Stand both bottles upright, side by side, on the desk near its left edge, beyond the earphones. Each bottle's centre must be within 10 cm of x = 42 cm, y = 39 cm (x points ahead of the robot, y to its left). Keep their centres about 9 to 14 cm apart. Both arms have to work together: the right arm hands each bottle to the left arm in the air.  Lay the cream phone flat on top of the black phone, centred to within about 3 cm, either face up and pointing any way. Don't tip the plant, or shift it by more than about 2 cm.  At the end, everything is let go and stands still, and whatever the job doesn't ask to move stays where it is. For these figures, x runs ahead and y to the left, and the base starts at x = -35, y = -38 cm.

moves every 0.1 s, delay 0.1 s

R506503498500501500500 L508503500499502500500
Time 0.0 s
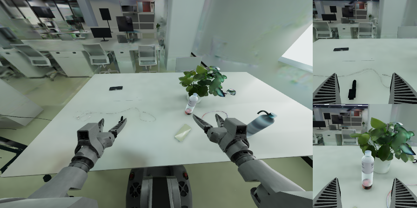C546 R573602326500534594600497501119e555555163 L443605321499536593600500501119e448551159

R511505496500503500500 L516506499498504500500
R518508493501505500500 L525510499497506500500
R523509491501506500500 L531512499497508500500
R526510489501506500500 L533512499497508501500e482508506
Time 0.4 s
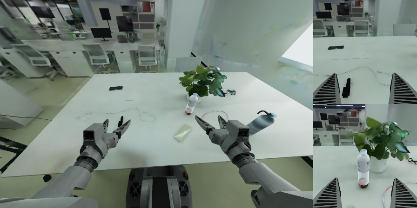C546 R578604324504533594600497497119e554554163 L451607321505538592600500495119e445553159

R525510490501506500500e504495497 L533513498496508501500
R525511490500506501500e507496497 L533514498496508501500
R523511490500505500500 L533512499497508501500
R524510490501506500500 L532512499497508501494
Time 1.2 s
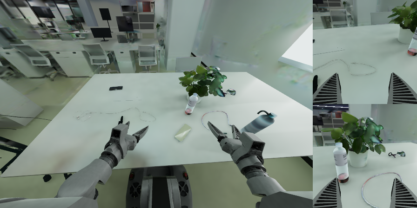C546 R598612316519531593598498480119e553553162 L478618320524548585596500472112e435564167

R524509491501506500500 L532513499497508501500
R526508491501506500500 L531512500497508502500
R526508492501506500500e506504501 L531513499497508502500
R525508492502506500500e508504500 L531512500497508502494
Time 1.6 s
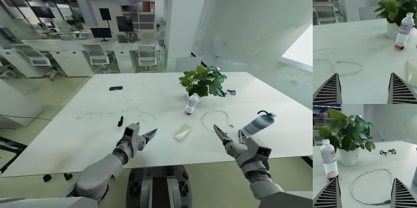C546 R608616313527531591596498473119e553554163 L491622319533552579592500462112e432573175

R524508492502506499500 L531513500497508502494
R525508492501506499500 L530512501497508502500
R525508491501506500500 L530513501498508503500
R525508491502506500500e506506502 L530512501498508503500e506523529
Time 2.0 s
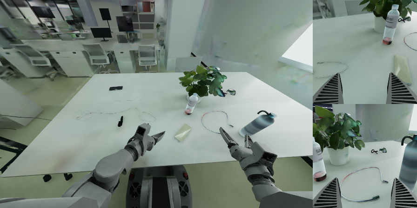C546 R617620309534530589594498465119e555557164 L505627319540556572587500451106e431583186

R525508491502507500500e508507502 L530513500497508503500e508522530
R525508493501506499500 L530512501497507502500
R525508493501506499500 L529512502498507502500
R525508492501506500500 L530512502498506502495
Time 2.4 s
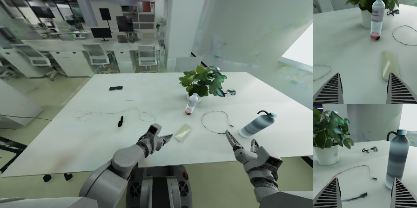C546 R627624305542528586590498457119e556559165 L518632318546560565581500442106e433591198

R525508492502506500500 L530513502498506502495
R526508493502506500500 L529513503499505502500
R527508495501506500500e507511506 L529514502499505502500
R516504498501504500500e509506503 L516509503499503502500
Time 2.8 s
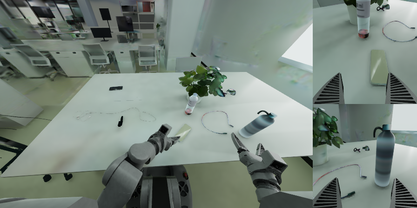C546 R637629302548528583587499450119e556564167 L531638317551563559576500435101e437597208

R513503502501503499500 L512507504499502502500
R515505503501504500500 L517509501e517505506
R516505503501504500500 L518509501499502501500e518504504
R510504501 L513504500
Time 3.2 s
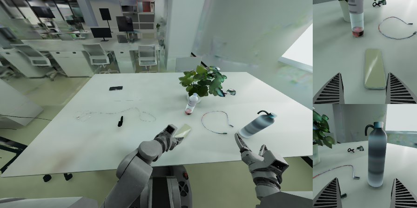C546 R643630302553526581584499446119e558567169 L538642318551565556574501432101e442599214

R508504502 L509503501
R509504503500502500500 L509505500500501501500
R508504504 L509504502
R506503504 L507503503
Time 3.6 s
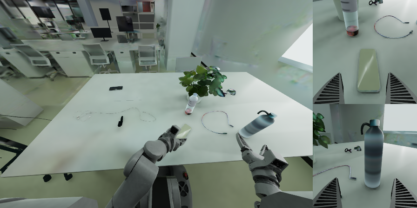C546 R646632303555526580583499444119e559569171 L542643317552565555572501431101e445600215

R506503503 L505503502500500500500
R505503502500502500500 L505501502
R505502502 L505501502500501500500e511500496
R504502502 L506501502e512499495
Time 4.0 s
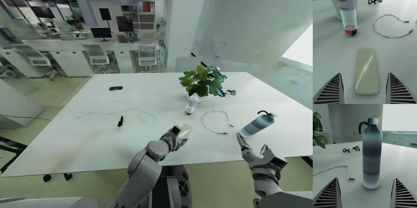C546 R648632304556526579582499442119e559571172 L544645318552566554572501430101e447600215

R504503502 L508502499
R503502502 L504502499
R502502501
R501501500
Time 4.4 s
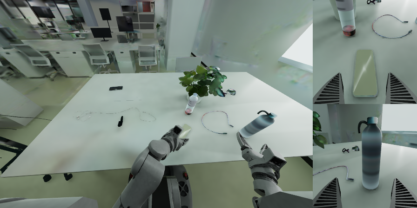C546 R649633304556526579582499442119e560572173 L546645318553566554571501430101e450600214

hold
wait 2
R507501505 L501501502
R513502509 L503503504
R518504514 L505504507
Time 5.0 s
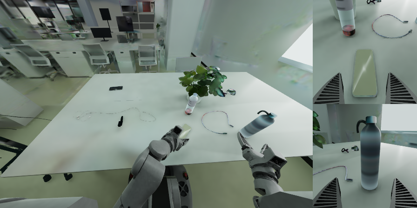C546 R651633305556526578581499442119e561574174 L547646318552566554571501430101e450600214

R522505516 L507503509
R523506519 L508503509
R522506521 L508504508e513500501
R519507524500500500495 L508504508e514500500
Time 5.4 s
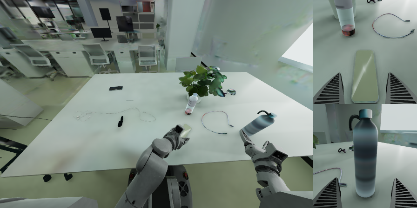C546 R660635311557526578581499442119e567580179 L549648321552566554571501430101e453601216

R518508525500500500495 L509504506
R518508525500500500492 L508505506
R517508525501500500495 L507505508
R513506520501500500495 L506505507
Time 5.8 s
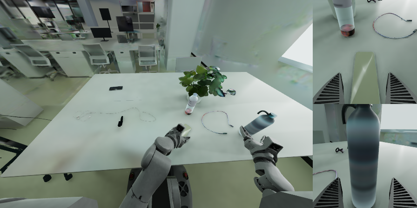C546 R667639320557526578581498442109e573586187 L551650323552566554571501430101e457601217

R510503516 L505505506
R505501509500500500460 L504503503e506499499
R501500503500500500460 L502500502e505499498
R501501500500500500460
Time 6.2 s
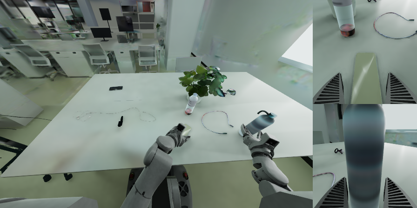C546 R670640325557526578581499442078e575589192 L553652325552566554572501430101e458601218

R501501500500500500460
R500501500500500500460
R500501500500500500460
R500501500500500500460
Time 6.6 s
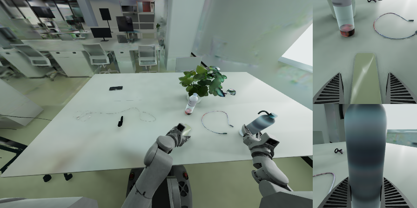C546 R671640326557526578581499442069e575589192 L553652325552566554571501430101e459601217

R500499500
R500497500
R500488500
R501479499
R501471500
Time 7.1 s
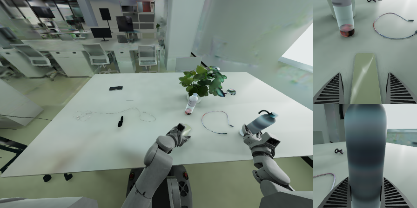C546 R670638326556526578581499442069e576589191 L553652325552566554571501430101e459601217

R500471500
R499474500
R499479499
R500482499
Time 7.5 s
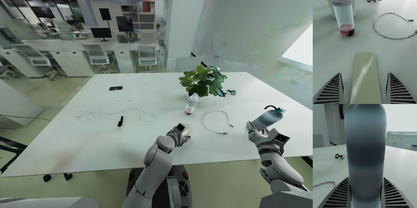C546 R670628326557526578581499442069e577586188 L553652325552566554571501430101e459601217

R500485500
R500487500
R501489500
R501491500
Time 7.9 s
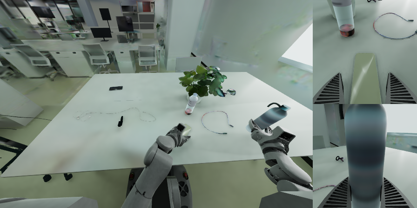C546 R670623326556526578581499442069e578585186 L553652325552566554571501430101e459601217

R500492500
R500491500
R501491500
R501491500
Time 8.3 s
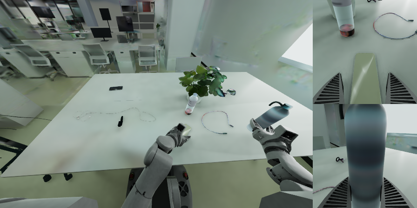C546 R670621326556526578581499442069e579584186 L553652325552566554571501430101e459601217

R500494500
R500496500
R500497500
R500497500
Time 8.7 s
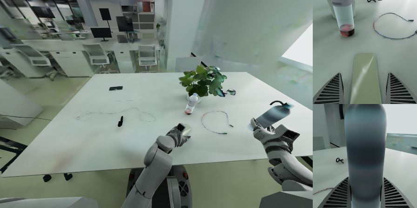C546 R670620326556526578581499442069e579584185 L553652325552566554571501430101e459601217

R500497500
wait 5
L500502500
L500503500
L500503499
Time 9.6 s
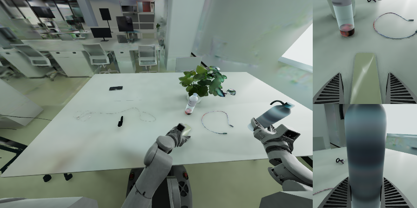C546 R670619325557526578581499442069e579584185 L553652325552566554571501430101e459601217

L500503500
L500503500
L501503500
L501503500
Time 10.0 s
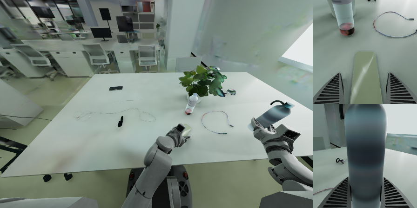C546 R670619325557526578581499442069e579584185 L553653325552566554571501430101e458601217

L500502500
L500502500
L501502500
L500500500
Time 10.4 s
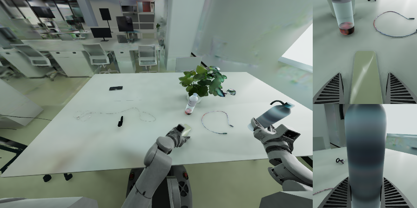C546 R670619325557526578581499442069e579584185 L553654325552566554571501430101e458601217

hold
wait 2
L500499500
L500497500
L500497500500500500460
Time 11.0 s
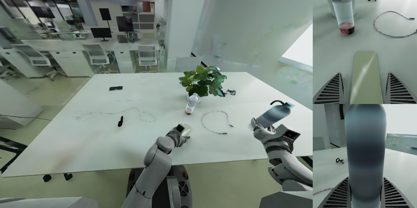C546 R670619325557526578581499442069e579584185 L553654325552566554571501430101e458601217

L501498501501500500460
L501500500500500500460
L500500501500500500460
L500500500500500500460
